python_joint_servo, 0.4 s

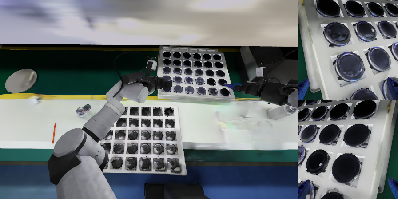R joints -28 -50 16 -80 -81 41 -100, 550 -263 134, 70 45 -56, 27 -89 -38, 103. L joints -47 48 -43 -76 77 28 84, 576 116 133, 63 -54 -55, -39 -84 37, 103. Camera 152 199 740, 44 -1 -90, 0 -100 1
right.servo_j([-0.497, -0.869, 0.271, -1.395, -1.422, 0.715, -1.739])
right.gripper.move(0.103)
left.servo_j([-0.814, 0.830, -0.758, -1.328, 1.343, 0.486, 1.466])
left.gripper.move(0.103)

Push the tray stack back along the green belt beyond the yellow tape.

right.servo_j([-0.336, -0.872, 0.225, -1.707, -1.028, 0.681, -1.254])
left.servo_j([-0.657, 0.832, -0.654, -1.645, 0.740, 0.594, 0.841])
